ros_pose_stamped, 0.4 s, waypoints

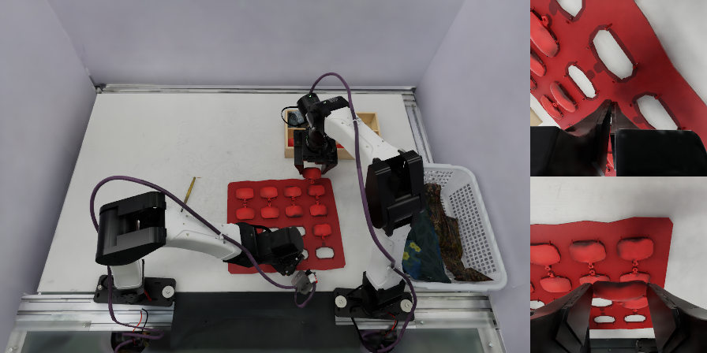R 341 -142 104, 17 1 -99, 6 -100 0, 53. L 139 -75 27, 27 -49 -83, -67 53 -53, 0. Camera -184 -25 944, 51 1 -86, 5 -100 1
right_pose: {position: {x: 0.3408, y: -0.1424, z: 0.1043}, orientation: {x: -0.996, y: -0.029, z: -0.085, w: 0.002}}
right_gripper: {position: 0.0527}
left_pose: {position: {x: 0.1389, y: -0.0749, z: 0.0273}, orientation: {x: -0.389, y: 0.873, z: -0.292, w: 0.023}}
left_gripper: {position: 0.0000}

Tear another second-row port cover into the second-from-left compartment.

right_pose: {position: {x: 0.4156, y: -0.1608, z: 0.0999}, orientation: {x: -0.990, y: -0.029, z: -0.139, w: 0.002}}
right_gripper: {position: 0.0400}
left_pose: {position: {x: 0.1449, y: -0.0874, z: 0.0473}, orientation: {x: -0.387, y: 0.864, z: -0.322, w: 0.019}}
